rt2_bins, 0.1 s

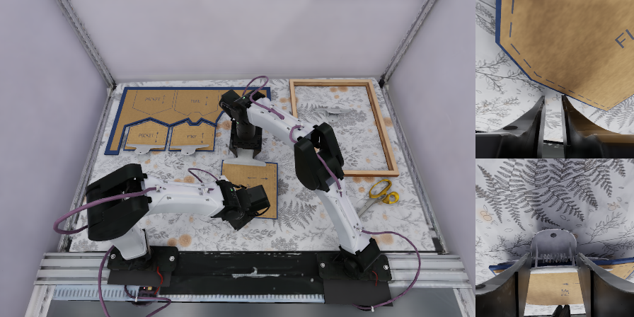R 350 13 45, 12 -1 -99, -4 -100 0, 51. L 128 8 18, 31 -5 -95, 60 -76 23, 15. Camera -126 1 855, 49 4 -87, 4 -100 -2

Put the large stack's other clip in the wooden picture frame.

0 128 128 128 128 128 128 227 128 128 128 128 128 128 208
